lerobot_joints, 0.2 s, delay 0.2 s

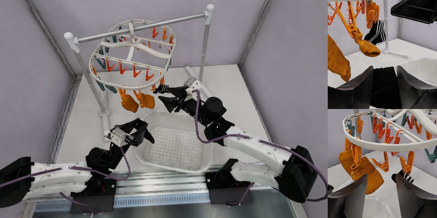R joints 42 58 37 34 -7 -1, 270 -43 339, 64 74 22, 75 -66 2, 43. L joints -69 52 7 68 -29 13, 188 68 260, 74 -58 34, -61 -79 -2, 38. Camera -174 -26 881, 56 -1 -83, -5 -100 -3
{"right_j1.pos": 41.9, "right_j2.pos": 58.0, "right_j3.pos": 37.1, "right_j4.pos": 33.9, "right_j5.pos": -7.2, "right_j6.pos": -1.2, "right_grip.pos": 49, "left_j1.pos": -68.9, "left_j2.pos": 52.3, "left_j3.pos": 7.2, "left_j4.pos": 68.2, "left_j5.pos": -28.9, "left_j6.pos": 13.0, "left_grip.pos": 43}

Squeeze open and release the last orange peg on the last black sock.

{"right_j1.pos": 35.5, "right_j2.pos": 60.0, "right_j3.pos": 34.2, "right_j4.pos": 40.2, "right_j5.pos": -19.8, "right_j6.pos": 3.3, "right_grip.pos": 49, "left_j1.pos": -72.9, "left_j2.pos": 60.8, "left_j3.pos": 9.4, "left_j4.pos": 77.4, "left_j5.pos": -36.0, "left_j6.pos": 17.1, "left_grip.pos": 0}
